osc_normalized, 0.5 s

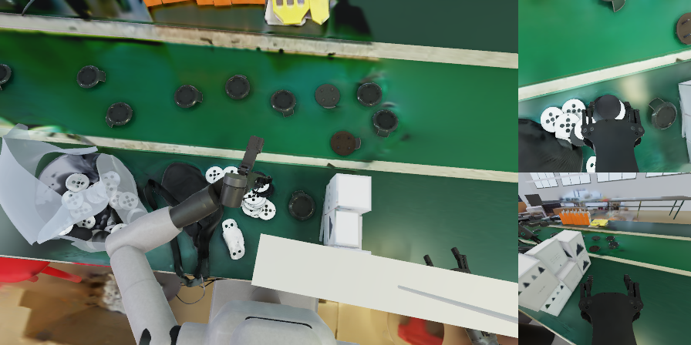R 253 -441 207, 89 35 -29, 36 -93 -3, 72. L 454 81 44, 36 -19 -91, -22 -97 12, 71. Camera 222 43 1205, 20 3 -98, 11 -99 -1

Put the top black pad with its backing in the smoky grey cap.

[0.000, 0.000, 0.000, 0.000, 0.000, 0.000, -1.00, -0.012, -0.007, -0.086, 0.002, 0.000, 0.000, -1.00]
